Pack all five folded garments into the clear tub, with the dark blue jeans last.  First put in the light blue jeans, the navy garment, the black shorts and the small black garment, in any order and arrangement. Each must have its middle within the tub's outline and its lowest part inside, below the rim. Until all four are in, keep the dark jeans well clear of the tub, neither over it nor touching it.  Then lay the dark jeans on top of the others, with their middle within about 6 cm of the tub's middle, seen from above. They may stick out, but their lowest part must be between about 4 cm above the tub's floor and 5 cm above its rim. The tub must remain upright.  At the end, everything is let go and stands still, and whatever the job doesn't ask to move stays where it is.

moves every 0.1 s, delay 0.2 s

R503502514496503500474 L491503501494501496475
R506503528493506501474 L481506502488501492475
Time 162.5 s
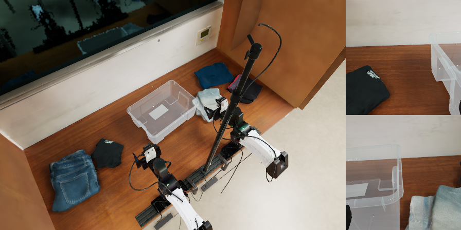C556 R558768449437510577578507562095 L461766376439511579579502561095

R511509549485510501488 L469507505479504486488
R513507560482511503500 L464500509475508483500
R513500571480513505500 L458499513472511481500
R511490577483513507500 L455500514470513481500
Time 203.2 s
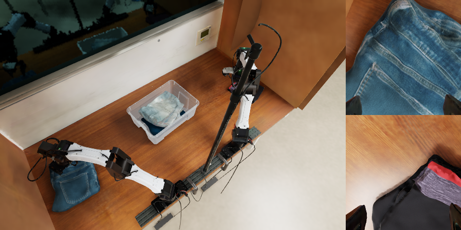C556 R613786509494600497519504598069 L361775355460591509544510589069

R530484511506497493500
R517480507506497493500
R511478505505497493500
R510478505505498493500
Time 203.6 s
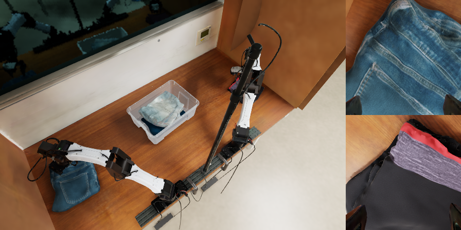C556 R621788511494600497519504598069 L361775355460591509544510589069

R510479504505498493500
R509480503505499493500
R508481502505499494500
R505481502505499496500
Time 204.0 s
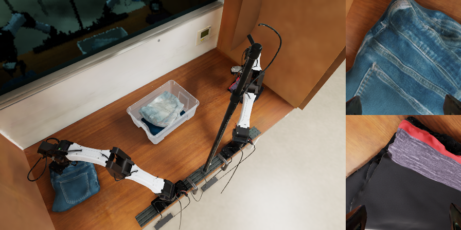C556 R622788512497600498518503598069 L361775355460591509544510589069

R503481502505499497500
R502484502504500499500
R501489502
R500497501
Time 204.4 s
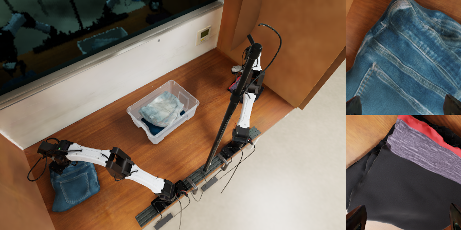C556 R623783512501600502517498599069 L361775355460591509544510589069

R499501499
R499502498
R499502498
R499502499
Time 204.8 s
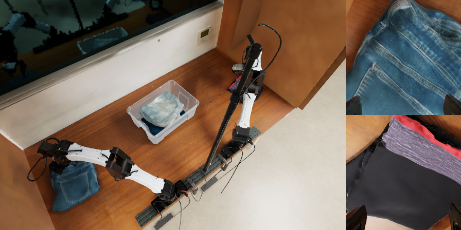C556 R623783513501600502517498599069 L361775355460591509544510589069

R499502499
R499502499
R499502499
R499502499
R499502499
hold
R501514500499499500500
R503526500
R505541500497497500500
R507547499496496500500
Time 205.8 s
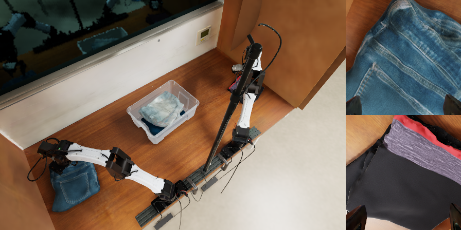C556 R623786513500600502517498599069 L361775355460591509544510589069

R506544499496495500500
R504543497495495501500
R502542497495496501500
R501541496495497501500
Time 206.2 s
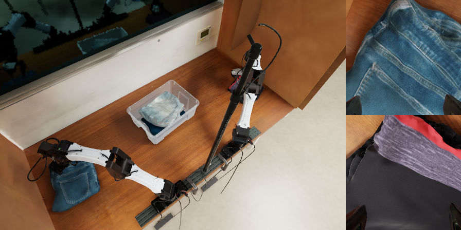C556 R625796514500600503514497599069 L361775355460591509544510589069

R500540495495498501500
R500538495495499501500
R500532495495499501500
R500527495495499501500
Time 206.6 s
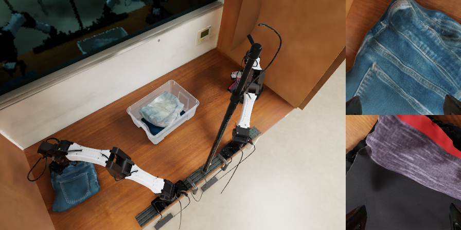C556 R625801514500600503513497599069 L361775355460591509544510589069

R500523495495499501500
R500521496496499501500
R500521496496499501500
R500521496496499501500
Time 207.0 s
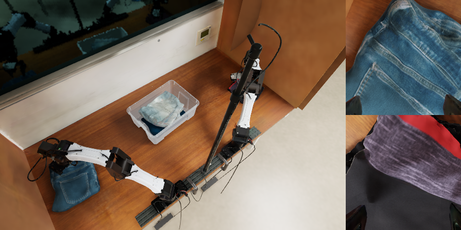C556 R625803513500600502513498599069 L361775355460591509544510589069

R499518496496499501500
R499511497
R500507499
R500506499
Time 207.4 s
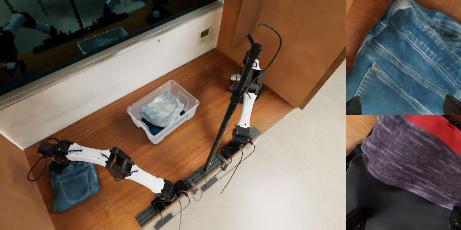C556 R625806513499600499513501599069 L361775355460591509544510589069

R500505499
R500505499
R500505499
R500504499
R500504499
R500503499
R500503499
R500503499
R500503499
R500503499
R500503499
R500503499
R500503499
R500503499499500500460 L500513501501500497500
R500503499499500500460 L500526501502500494500
R500504498499500500460 L500546500502501490500
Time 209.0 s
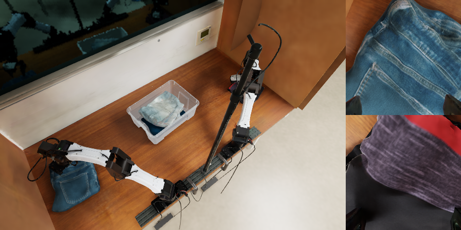C556 R625807513499600499512501599049 L361776355460591509544510589069

R499506495498500500469 L499559500504501488500
R499506495498501500480 L499554500504501489500
R499506495498501500490 L501544500504500491500
R499505495498501500491 L500529502504501495500
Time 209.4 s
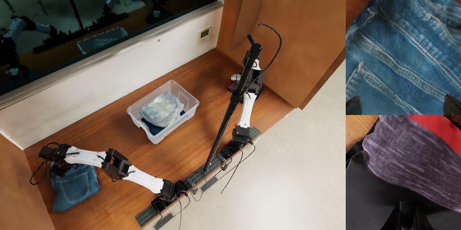C556 R626807514500600500511500599009 L362794354472595510545504589069

R499504496498501500491 L499519503503501499500
R499489496 L501519502
R499476496 L504521500
R499457498 L503512500
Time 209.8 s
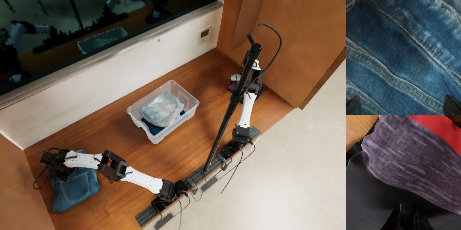C556 R625807512499600498511502599009 L361802355473596512545502589069

R500440505503501499491 L503506500
R500421513513501497491 L503505500
R498411515521501495491 L503504500
R494396511526501494491 L503504500
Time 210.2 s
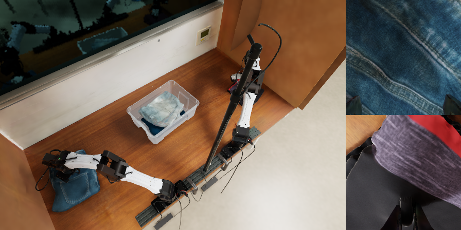C556 R625798510498600492511508599009 L361803355473596512545501589069

R491376509531501493491 L503504500
R486369504533501493491 L503504500
R480374500533501494491 L503503500
R465383494530501497491 L503503500
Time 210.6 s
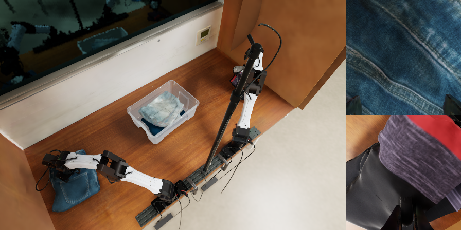C556 R624773512503599514512486598009 L361803355473595513545500589069

R454388487527501500491 L503503500
R445398483525502502491 L503503500
R441406481524502504491 L502503500
R449420480521503505491 L502503500
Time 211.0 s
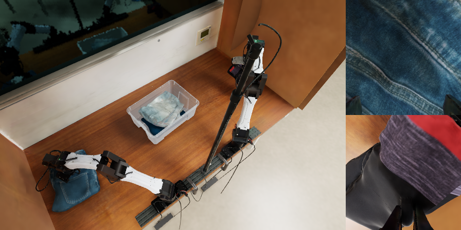C556 R611752509503596529510471595009 L361803355473595513545500589069

R460430481519504505491 L502503500
R478442485516504504491 L502503500
R489450488514504502491 L502503500
R494453490514503501491 L502503500
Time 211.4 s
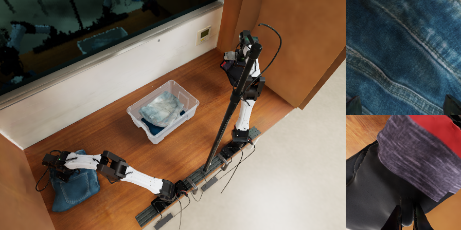C556 R600744506500594534512466593009 L361803355473595513545500589069

R495454491514502501491 L502502500
R495454491514501501491 L502503500
R495454491514501500491 L502503500
R495458490513501500491 L502502500
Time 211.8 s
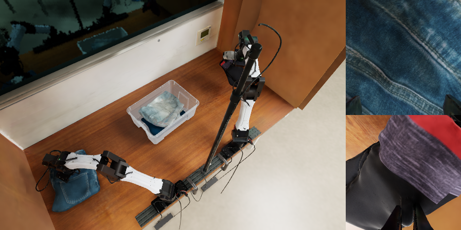C556 R600743506500594535514465593009 L361803355473595513545500589069

R497469491509501500491 L502502500
R500482495505501500491 L501502500
R502496499 L501502500
R502504501 L501502500
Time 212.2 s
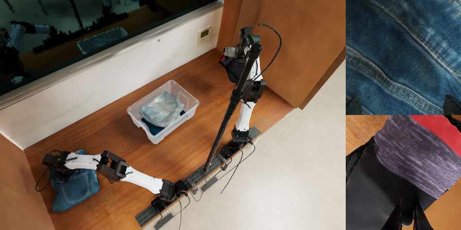C556 R598731503499589546514455588009 L361803355473595513545500589069

R501505501 L501502500
R501505501 L501502500
R501505501 L501503500
R501505501 L501502500
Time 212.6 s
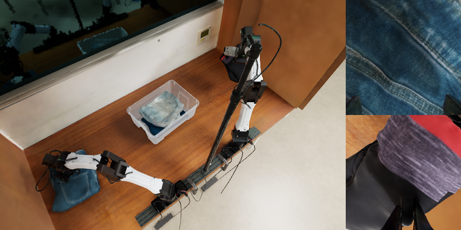C556 R598731503499589546514455588009 L361803355473595513545500589069

R500504501 L501502500
R500505501 L501502500
R500504501 L501502500
R500504501 L501502500
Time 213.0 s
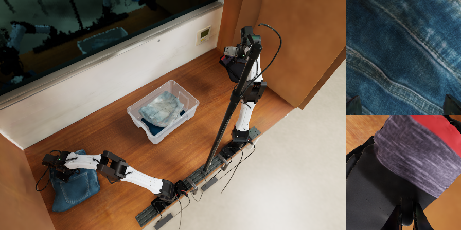C556 R598731503499589546514455588009 L361803355473595513546500589069

R500504501 L501502500
R500504501 L501502500
R500504501 L501502500
R500504501 L501502500
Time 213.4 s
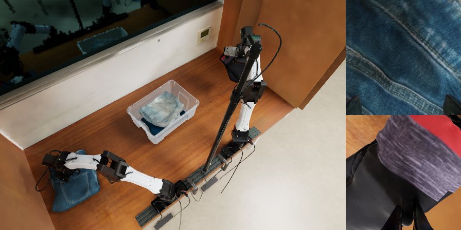C556 R598731503499589546515455588009 L361803355473595513546500589069

R500503500 L501502500
L501502500
L501502500
L501502500
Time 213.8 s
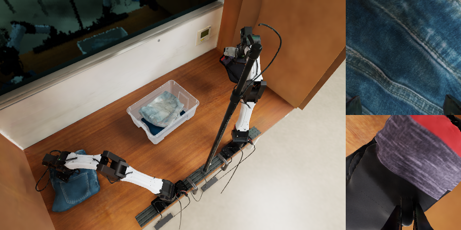C556 R598733503499589545515456589009 L361803355473595513546500589069

L501502500
L501502500
R487499496500500502491 L501502500500500499460
R473499491500499504491 L501502500500500499460
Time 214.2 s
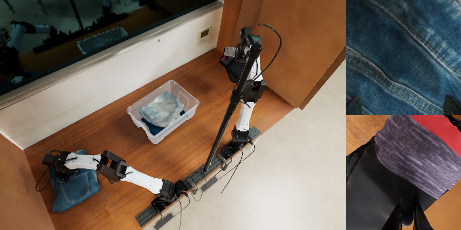C556 R598733503499590545515456589009 L361803355473595513546500589069

R451497482499499507491 L501505499500499499460
R436491474500500510491 L500504498499499499470
R427484468502501513491 L500505498499499499482
R425483465502503514491 L500504499500499499492
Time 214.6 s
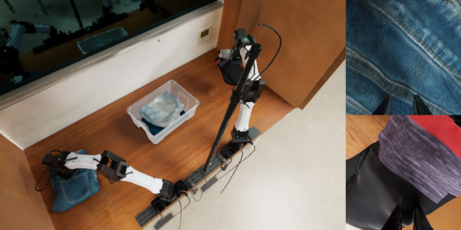C556 R581737499493592539513462592009 L361802355473595514546500589009

R425485466501504515491 L500504499500499499492
R426487468499505515491 L500503499500499499492
R427489468498506516491 L499488499500499501492
R427489469499506516491 L499473499500499503492
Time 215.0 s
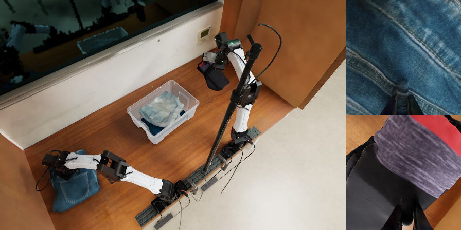C556 R558735490483591538515465592009 L361803355473595514546500589009

R426489471499505517491 L499453500501499505492
R426492471498504517491 L496434501502499509492
R426494472496504516491 L492410504504499517492
R424497473495503516491 L491390506506499525492
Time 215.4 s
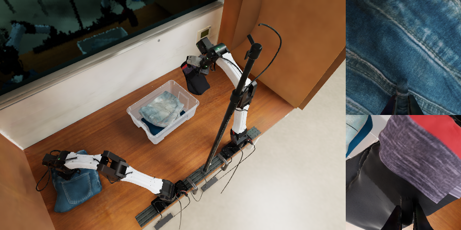C556 R529733478468587536520469593009 L364800355478597513546498589009

R423497474496503517491 L493369508507499530492
R424495474497502519491 L494352510508500535492
R444512479493503508491 L494341514509500539492
R464532485489503496491 L499339515510500540492
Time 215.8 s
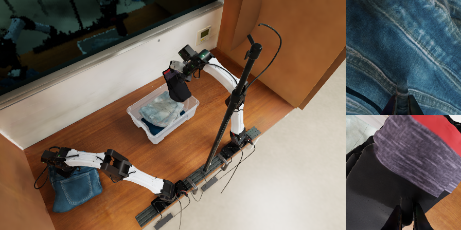C556 R505736470456583533522474594009 L365785354470594514545501589009

R476546490488503490491 L512347525510505537492
R477548490490503490491 L525353535509511534492
R471535482492501495491 L538362545508517531492
R465535476493501498491 L549364550508521529492
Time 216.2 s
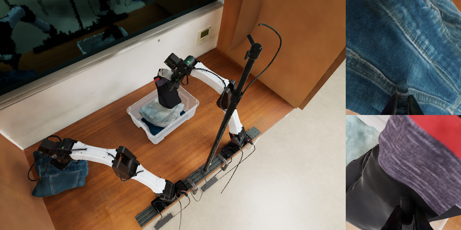C556 R495750466463590524522483596009 L367760358453586518546507589009

R465536477494501498491 L545372542509519528492
R468534479494501499491 L538381532509516528492
R478539488494501497491 L525397518510511526492
R483541495495501496491 L518409509509507524492
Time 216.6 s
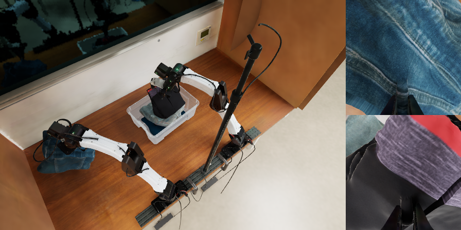C556 R485764458469593517521489597009 L378745372452584527560509579009

R489538497495501495491 L513415506510504523492
R491536495495500495491 L512417505510503522492
R492524495497500497491 L512417504510503522492
R494511495 L512417505510503522492
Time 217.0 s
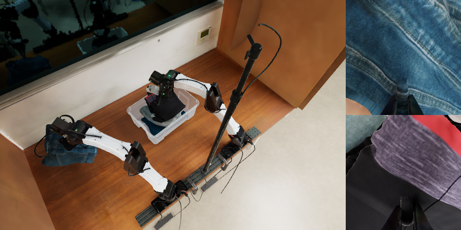C556 R482777458475596514522492597009 L380743373452583529563510577009

R495508495 L513420504509503521492
R495508495 L514431503508503518492
R495508495 L514449502506503513492
R495508495 L510471501503502507492
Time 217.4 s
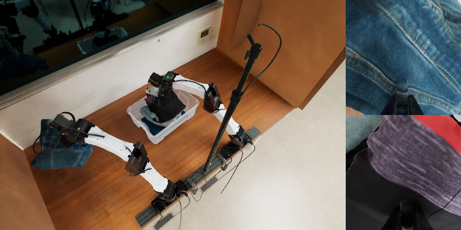C556 R481777458475596514522492597009 L380730374442574534562514577009

R495507495 L504491499
R495506495 L498504498
R496505495 L497509497499498498492
R498504495 L497508497499498498492
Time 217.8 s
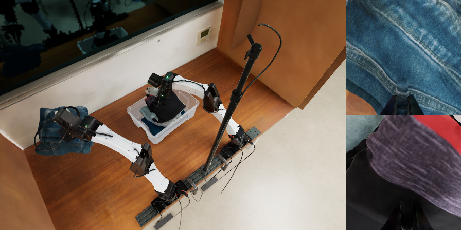C556 R481778458476596514522492597009 L383720375437568539564515576009

R499503496 L497508497499498498492
R499503496 L497508497499498498492
R499503496 L498508498
R499503497 L498508499
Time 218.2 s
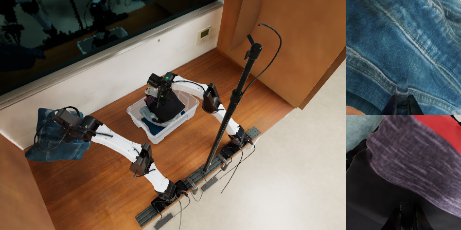C556 R480779458476596514522492597009 L383720375437568538563516576009

R500502498 L499506500
R500502499 L499503500
R501502499 L499503500
R501502500 L499502500
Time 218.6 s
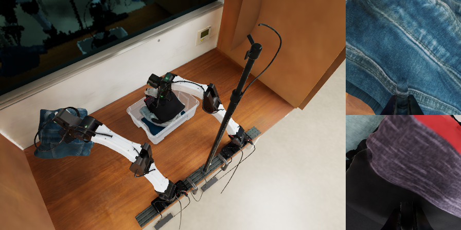C556 R480779457475596513522492597009 L383722374438569537563516576009

R501502500 L499502501
hold
R501502500
R501501500
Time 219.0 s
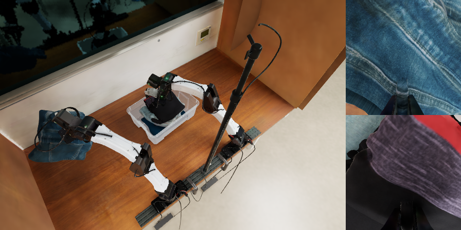C556 R480779457475596513521493597009 L383722374438569537563515577009

R501501501
R501501501
hold
hold
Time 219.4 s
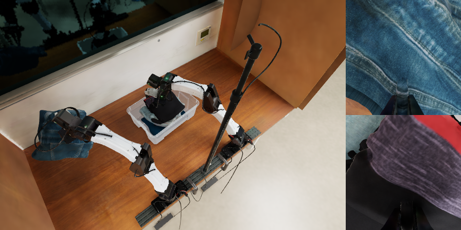C556 R480779457475596512521493597009 L383722374438569537562515577009

hold
hold
hold
hold
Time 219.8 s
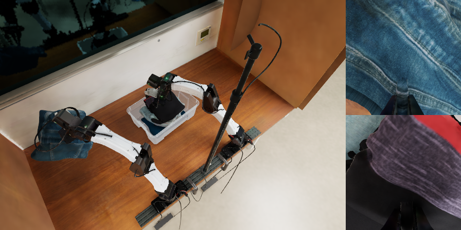C556 R480779457475596512521493597009 L383722374438569537562515577009

hold
hold
hold
hold
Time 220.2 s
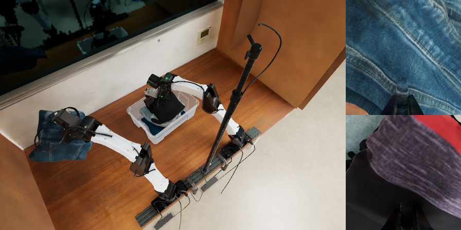C556 R480779457475596512521493597009 L383722374438569537562515577009

hold
hold
hold
hold
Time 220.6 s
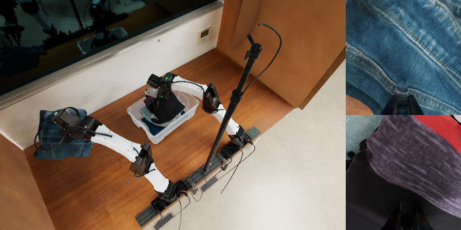C556 R480779457475596512521493597009 L383722374438569537562515577009

hold
hold
hold
hold
